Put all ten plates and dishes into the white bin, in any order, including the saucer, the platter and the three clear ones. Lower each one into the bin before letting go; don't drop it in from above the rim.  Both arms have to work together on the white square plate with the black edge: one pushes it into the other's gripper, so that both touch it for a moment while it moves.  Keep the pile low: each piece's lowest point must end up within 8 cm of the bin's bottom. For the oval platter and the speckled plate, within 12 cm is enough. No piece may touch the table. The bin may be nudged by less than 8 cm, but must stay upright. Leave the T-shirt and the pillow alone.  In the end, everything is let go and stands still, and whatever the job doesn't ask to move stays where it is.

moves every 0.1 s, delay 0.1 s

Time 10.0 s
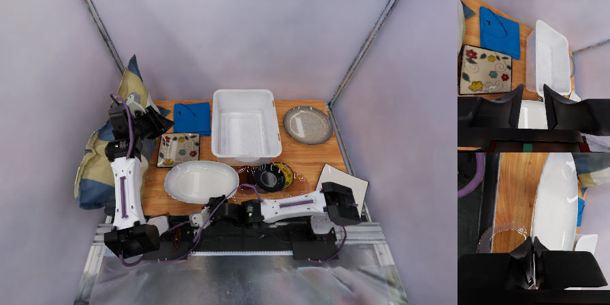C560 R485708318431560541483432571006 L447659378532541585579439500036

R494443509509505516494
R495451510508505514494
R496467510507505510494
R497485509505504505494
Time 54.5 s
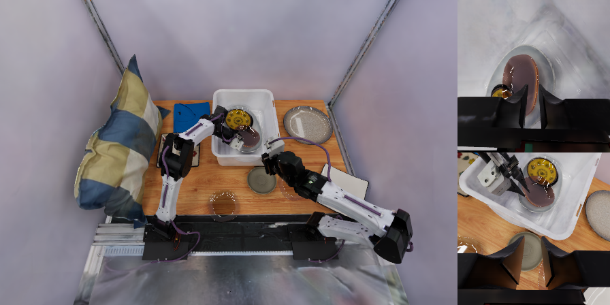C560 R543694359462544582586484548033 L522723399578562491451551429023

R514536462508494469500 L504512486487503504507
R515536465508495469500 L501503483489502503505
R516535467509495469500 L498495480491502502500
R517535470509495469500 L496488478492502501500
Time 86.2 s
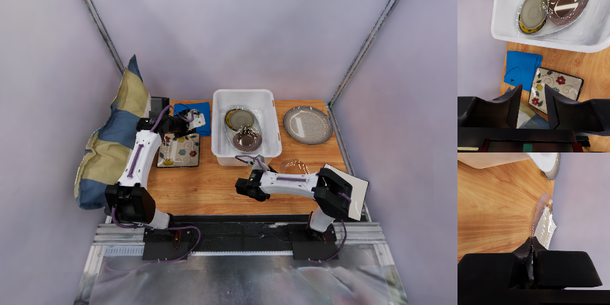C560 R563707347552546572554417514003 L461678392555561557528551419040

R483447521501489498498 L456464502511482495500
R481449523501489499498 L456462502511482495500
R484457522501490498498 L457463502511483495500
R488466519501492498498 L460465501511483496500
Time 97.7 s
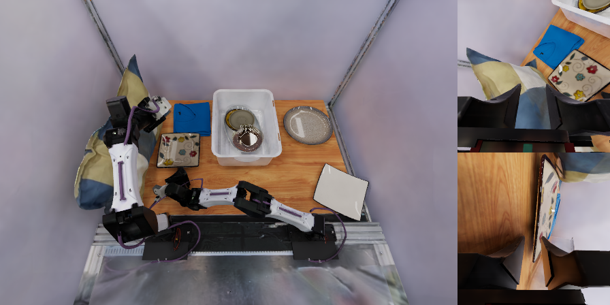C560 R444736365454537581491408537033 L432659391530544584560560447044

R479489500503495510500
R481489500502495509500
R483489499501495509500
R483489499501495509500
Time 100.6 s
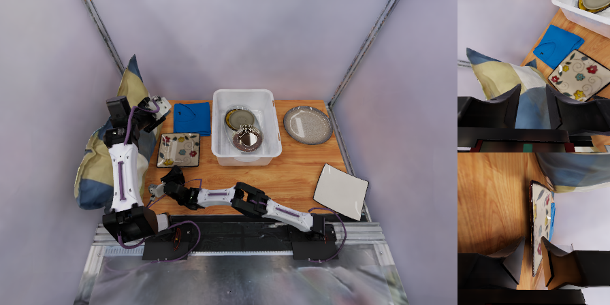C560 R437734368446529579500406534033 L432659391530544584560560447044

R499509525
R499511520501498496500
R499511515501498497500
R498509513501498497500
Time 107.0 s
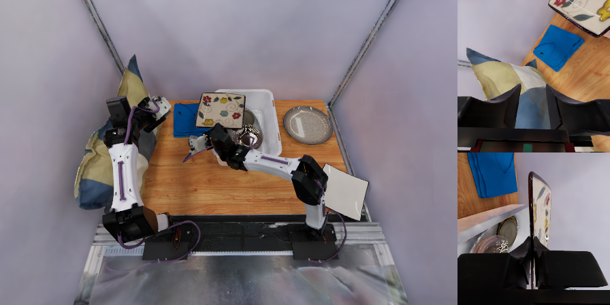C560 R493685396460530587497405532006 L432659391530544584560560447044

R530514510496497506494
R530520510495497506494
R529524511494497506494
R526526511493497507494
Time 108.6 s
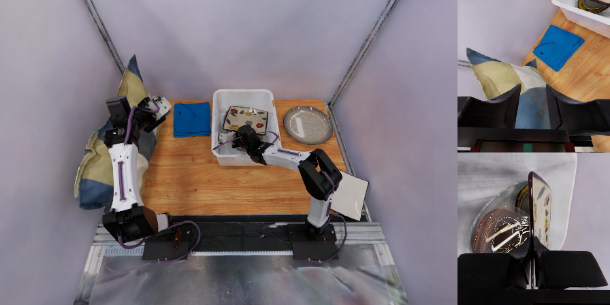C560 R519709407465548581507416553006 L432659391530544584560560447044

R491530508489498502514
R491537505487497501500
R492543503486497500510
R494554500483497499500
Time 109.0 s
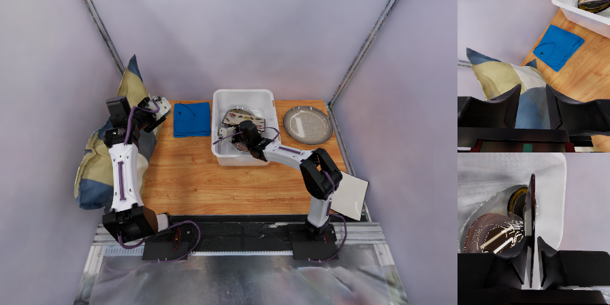C560 R518702410463543582512414550020 L432659391530544584560560447044

R496563498480497498511 L505501498
R497568497478497497510 L510503497500500498500
R497570494477497497511 L523506492499500495500
R497572491477497496500 L520506492498499495500
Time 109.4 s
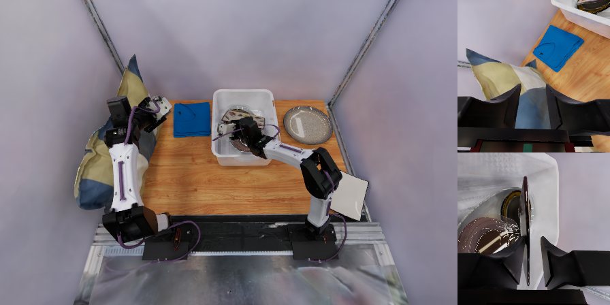C560 R517700412462542583513414550032 L433660391532544584560560446044

R497571489478497496500 L513500492499497496500
R497570489478497496500 L515498491500496495500
R497569489479497496500 L522502489499496494500
R496565484479497496500 L534507485497496492500
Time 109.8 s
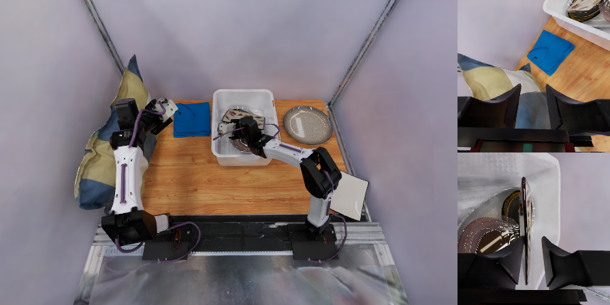C560 R517701412462543582513415551036 L441662389535544582561556444044

R495560480479497496500 L539507483497496490500
R495554476480498496500 L537507484497495490500
R499543472481499496500 L535508486497494489500
R505532469481501497500 L534507487496493489500
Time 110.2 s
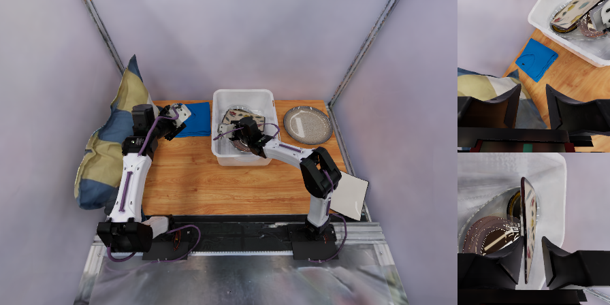C560 R518704411462548580513418555036 L456666384542544579563549440044

R508522466482502497500 L534507488496493489500
R519512465483506498500 L535506488496493489500
R528507467483509499500 L535506489496493489500
R534519465478510498500 L534506489496492489500
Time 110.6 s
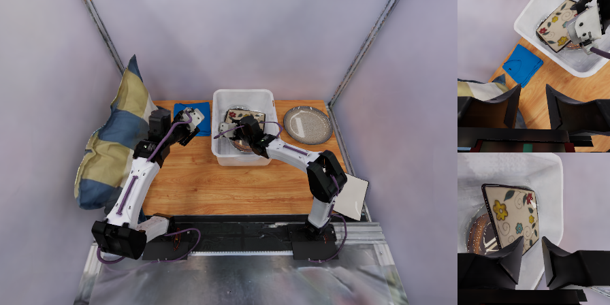C560 R520691407463544582520418553036 L470669380546545576566540437044

R539539464473511495494 L534505490496492488500
R541550463470511494494 L534505491496492488500
R534558470471509493500 L521502495498492491500
R536555470471510493500 L521503497498492491500
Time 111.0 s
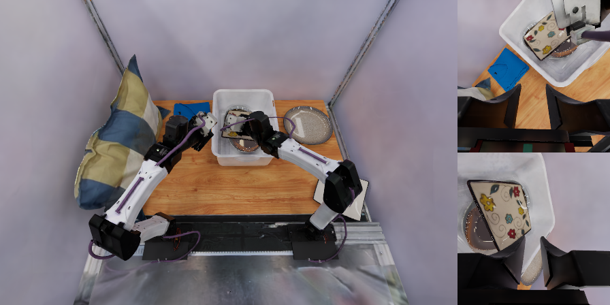C560 R528683402467544583528420553031 L482672376550544574569532435044

R537554468472510494500 L524506497497492491500
R542551465471511495500 L534509494495494490500
R547545463472513496500 L540511493494495489500
R549545461473513497495 L539512494494494489500
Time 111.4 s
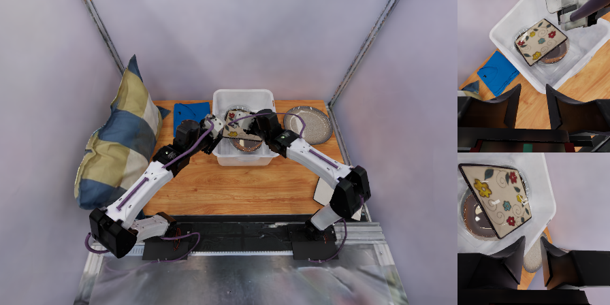C560 R539678398475548584537425554030 L494674373554543572571523433044

R535555466473510495495 L523508499496493491500
R521564472473505494500 L510503502498493494500
R510573477473502492500 L499499506500492496500
R506577480472501491500 L496497506501493497500
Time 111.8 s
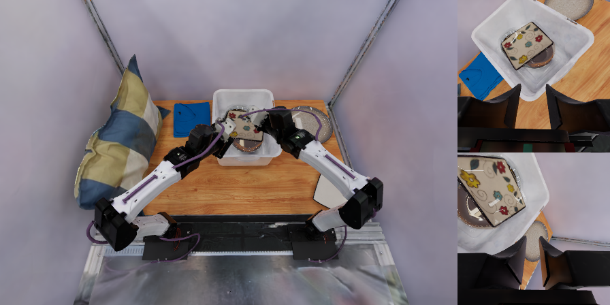C560 R547673395479547586545427551026 L501676371556543571573517433044

R505576481473501491500 L496498506501494498500
R505575481474500491500 L495499505500495499500
R505572482475500491500 L496500504500496499500
R517559478476503493500 L512505498498498497500
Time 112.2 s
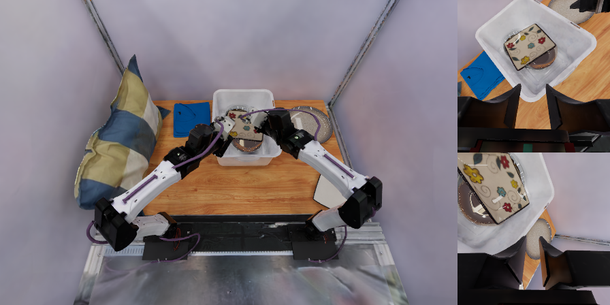C560 R547678394480552583545429555026 L501676372554542573575516436044

R529536475481506496500 L527508494496499495500
R541513472486509499500 L539512491494500492500
R546499470491511501500 L546513488493501491500
R546492467493511501500 L544510490494500490500
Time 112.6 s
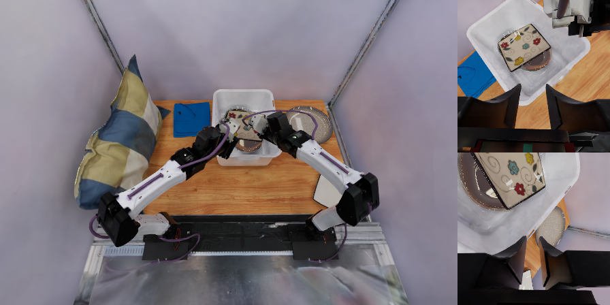C560 R555690390487565575547437562026 L508679370555542572576510436044

R546493466494511502500 L544507491494500489500
R546498466493510501500 L545506491494500489500
R546504466492510501500 L545504492494500489500
R545505466491510501493 L546502492494500488500
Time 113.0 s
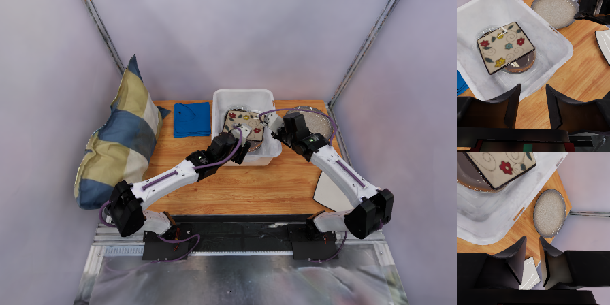C560 R570685384495565576559441555026 L522687366559544568576499435044

R543506466492510501493 L548497493494499487500
R542506466492509502495 L549492494495499486500
R542509465492509502500 L550490494494500485500
R541509465493509502500 L549492494494500485500
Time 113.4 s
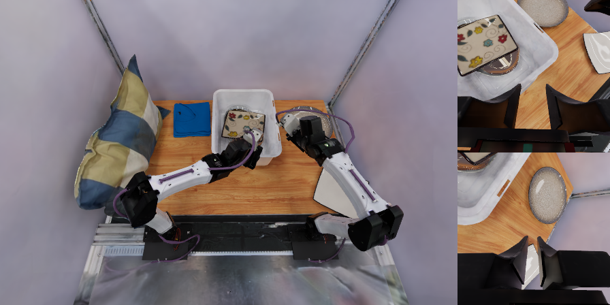C560 R582685378502566575566443549019 L534691364562545564575489435044

R540511465493508502500 L549494494493500486500
R538512465493508502500 L550495494493501486500
R537514466493507502500 L551496493493501486500
R536515467493506502500 L551496493492501486500
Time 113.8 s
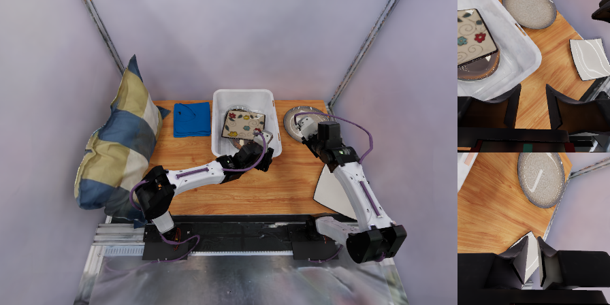C560 R597685371510567574575446539019 L547696362566544561574476437044

R535517467493505502495 L551497492492502486500
R534517468493505502495 L551498492491502486500
R532518468494504502494 L551499492490503486500
R530518469494504503500 L551500492490503486500
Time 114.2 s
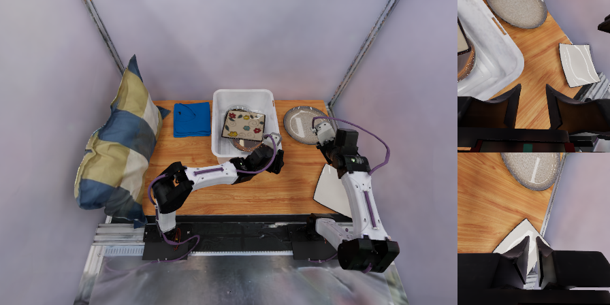C560 R611688364517568571581449529014 L560701361569543558572464440044

R529520469495503503500 L552501490489504486500
R527520471495503504500 L551503489489505486500
R526521473496502504500 L551504488488505486500
R525520475497502504500 L550505488487505486500
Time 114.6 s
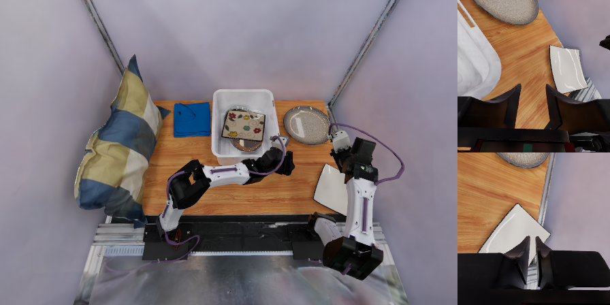C560 R624693355524570567586453518013 L573707360573542554568451445044

R525521477498502503500 L550506489486505486500
R524520479499502503500 L549507488486506486500
R524520481500501503500 L548510489485506486500
R524520482501501503500 L546512489485506487500
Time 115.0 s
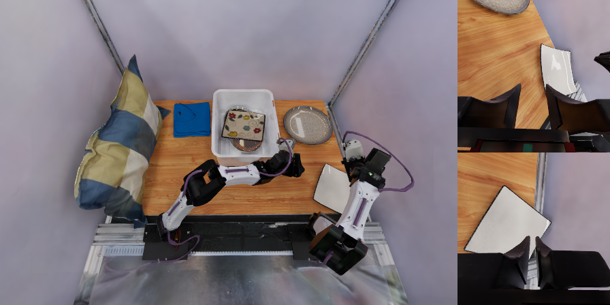C560 R635700347529572563590456509013 L586714359578540548562438452044

R524523484501501503495 L544514489484507487500
R524526485501501503495 L542516488483507487500
R523527486501502503500 L539517488482507487500
R524526486502502503500 L536518490482507487500
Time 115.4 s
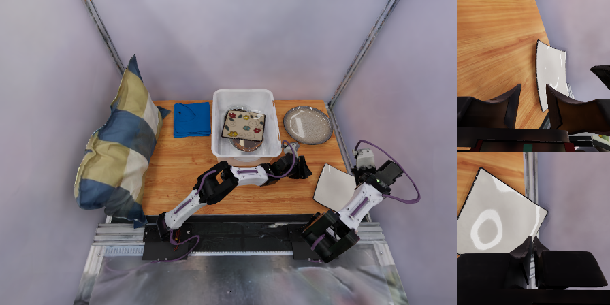C560 R645707340534572560591459498006 L597724358582539541555425462044

R524527486502503503500 L531516491483507488500
R524527486502503503500 L526514492484507489500
R522528488502502502500 L521507494487507490500
R518526490502501502500 L517501494490506491500
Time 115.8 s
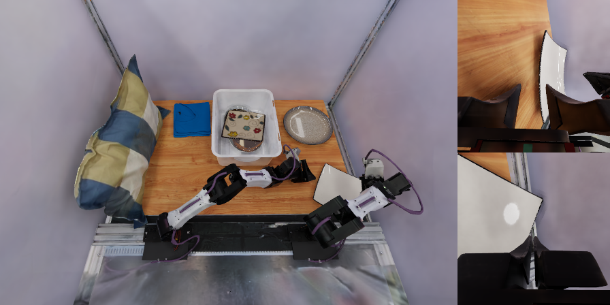C560 R655716333537573557592462488006 L605734356587538532547415474044

R514521494502500501500 L511503496492506495500
R511516497502499501494 L506504497494505497500
R508513498502499501494 L504505498496504499500
R505513498 L502506499497504500500
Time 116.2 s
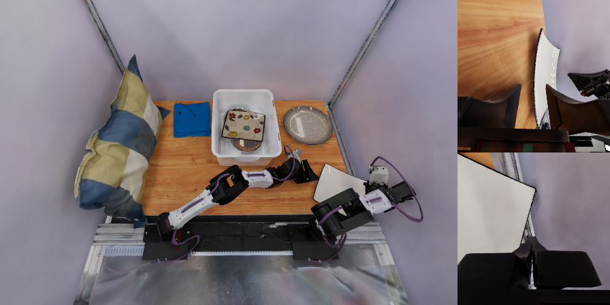C560 R661722329541573556591463481000 L609734355590533528539410480044

R502513498501498502500 L502507499498504500500
R500512500501498502500 L502508499498504501500
R499510501501497502500 L501508499498504501500
R498510501501497502500 L501508499498503502500
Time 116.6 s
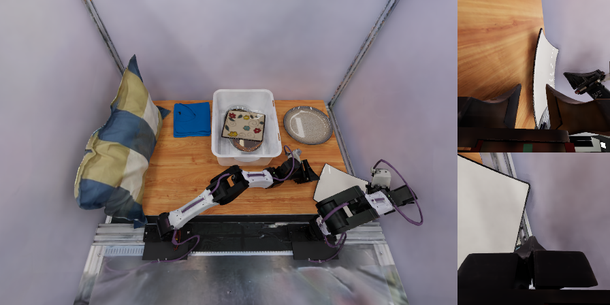C560 R664725328542572555590463479000 L609734355591532527538409481044

R498511500501498503500 L500509499499503502500
R498512499500498503500 L500509500499503502500
R496510500500497504500 L500509500499503502500
R494508501500497504500 L499509500499503503500
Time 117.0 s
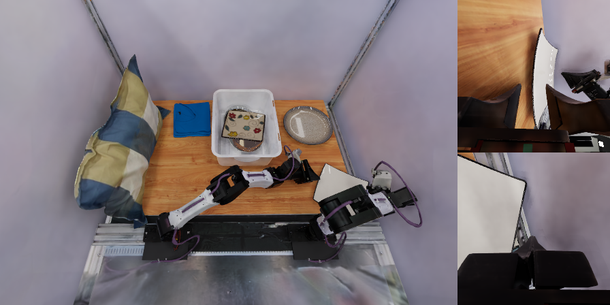C560 R665727327544571555590463477000 L610734355591532526537409482044

R493506502500496503500 L498509499500502503500
R493505503500496503500 L497509499500502504500
R492505503500496503500 L497509499500501503500
R492505503500496504500 L497509499500501503500
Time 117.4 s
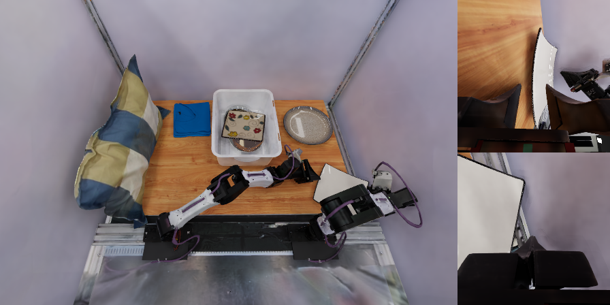C560 R666727327544571555590463476000 L610734355592531524536409481044

R492505503500496504500 L497508499
R492505502500497503500 L497508499
R494504501500498503500 L498508500
R496502500 L498508500
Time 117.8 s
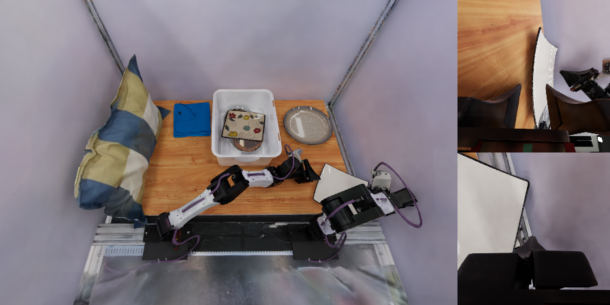C560 R665728328541572556591465479000 L610734355592531524536409481044

R497502499 L498508500
R498501499 L498508500
L498508500
L498507500
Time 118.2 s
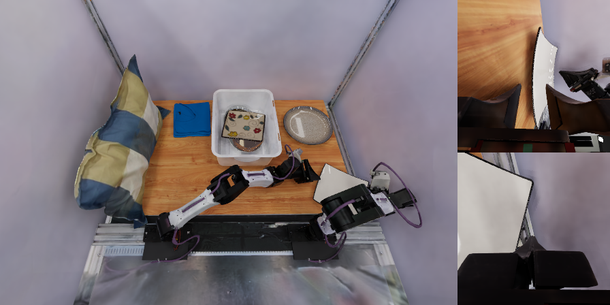C560 R664728328539573557592466480000 L610734355592531524536409480044

L498508500
L498507500
L498507500
L498506500
L498506500
L498506500
L498506500
L498505500
L498505500
L498505500
L498505500
L498505500
L498505500
L498505500
R501505500 L499505501
R500510500 L500506502500501502500
R500520501 L500506502
R500527501 L500505503
R499524504 L500505502
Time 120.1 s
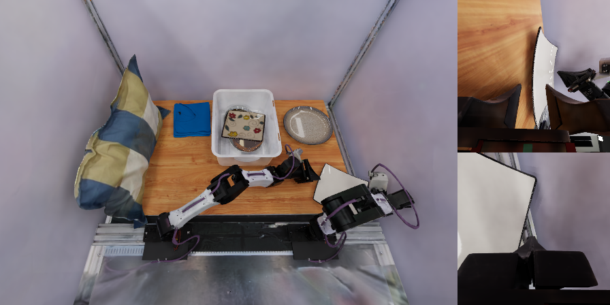C560 R663732327539573556592467480000 L610734355592532523536409480044

R498516507501500499500 L500505502
R495504512505501501500 L500505502
R490500515507501505500 L500505502
R482501518510501510500 L500505502
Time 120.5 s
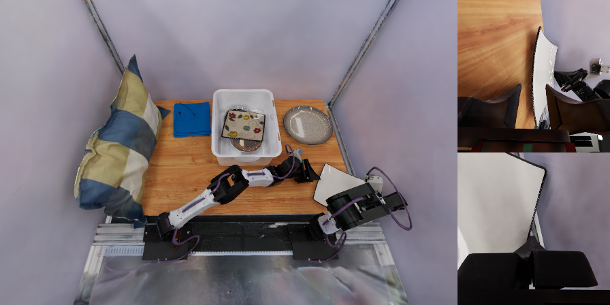C560 R661737327539573557592468478000 L610734355592532522536409480044

R475501520512500514500 L500505502
R469501522513499516500 L500505502
R465502523513498518500 L500505502
R465503521510498516500 L500505502
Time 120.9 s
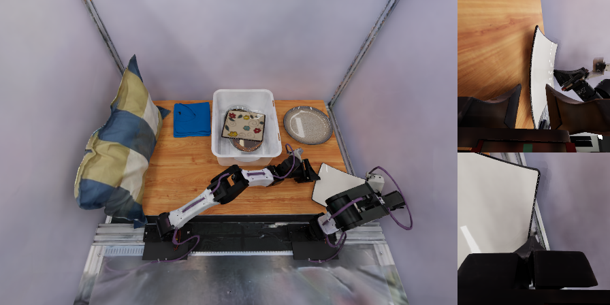C560 R659736330536571561593476473000 L610734355592532521537409480044

R465504518507497514500 L500505502
R468504515505498511500 L500505502
R471504512503498509500 L500505502
R475505510502498508500 L498505503500499500487
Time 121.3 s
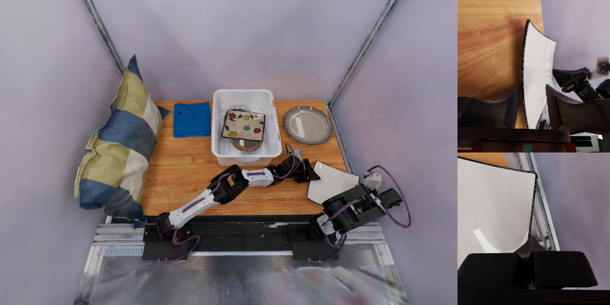C560 R654736334531569565595483473000 L610734355592532521537409480044

R477506509502498508500 L496505504500499500487
R475507510502498509500 L495501505500499500460
R474508510502498509500 L494493504501500499470
R473508510502498509500 L495490504501499498481
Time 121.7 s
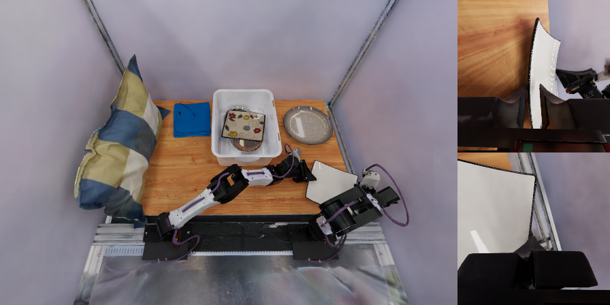C560 R652735336532568566594482472000 L608738357591536521539410482011

R474508508501498509500 L497485502503500497490
R473509508501498510500 L497485502503499498490
R473509508501498510500 L496485502503499498490
R479506504501498510500 L497484501503499499490
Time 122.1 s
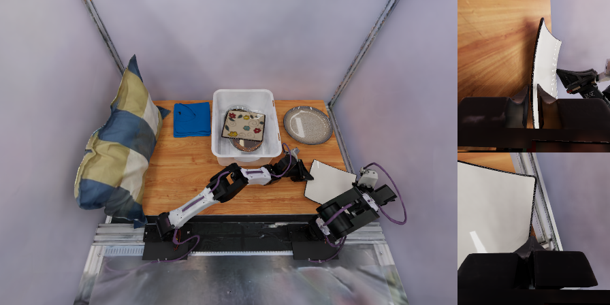C560 R651734337533568566594481472000 L607738358592534520538409483011

R486503500501498510500 L498484500503499499490
R496494494500497510500 L500475497503499499491
R505485491500497509500 L500467496503499499491
R506472493500496507500 L500453493503499499491
